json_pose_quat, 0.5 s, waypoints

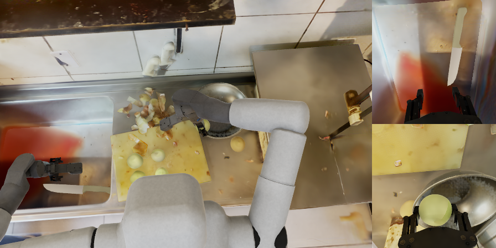R 415 -123 400, 10 -25 -96, 98 17 5, 58. L 299 477 283, 20 0 -98, -98 0 -20, 55. Camera 12 -29 1476, 36 -2 -93, -6 -100 0
{"right": {"position": [0.415, -0.123, 0.400], "rotation": [0.120, 0.641, 0.756, -0.066], "gripper": 0.058}, "left": {"position": [0.299, 0.477, 0.283], "rotation": [0.073, -0.704, 0.703, -0.072], "gripper": 0.055}}

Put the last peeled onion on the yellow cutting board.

{"right": {"position": [0.348, -0.050, 0.386], "rotation": [0.096, 0.531, 0.842, -0.026], "gripper": 0.017}, "left": {"position": [0.299, 0.478, 0.283], "rotation": [0.073, -0.704, 0.702, -0.073]}}
